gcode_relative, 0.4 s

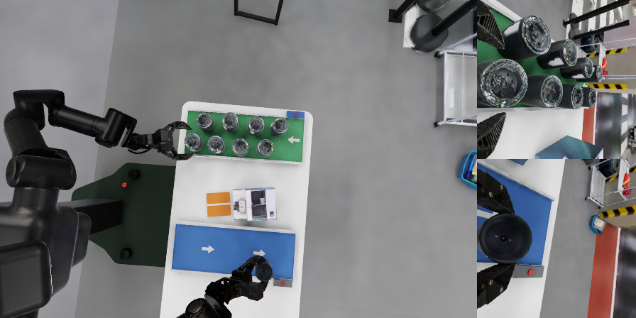R 682 -78 118, 69 15 -71, 21 -98 0, 69. L 343 406 99, 80 18 -57, 22 -98 0, 94. Camera 542 259 1283, -2 8 -100, 99 11 -1

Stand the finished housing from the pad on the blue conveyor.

T1 G91 G1 X21.2 Y-3.5 Z-18.7 A-0.2 B0.3 C-0.3 S28.0
T2 G91 G1 X0.0 Y0.3 Z0.2 A0.0 B0.0 C0.0 S54.3
